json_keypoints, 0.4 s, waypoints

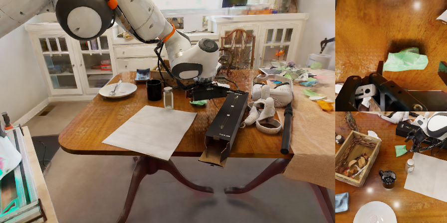R 801 -22 48, 34 41 -84, -84 54 -7, 80. Camera 135 -682 470, 51 72 -46, 80 -60 -4
{"arm": {"points": [759.9, -72.0, 149.7, 842.6, -49.1, 52.0, 758.5, 4.6, 44.6]}}

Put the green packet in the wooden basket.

{"arm": {"points": [766.4, -63.8, 118.9, 848.4, -41.9, 20.5, 765.3, 12.7, 13.8]}}
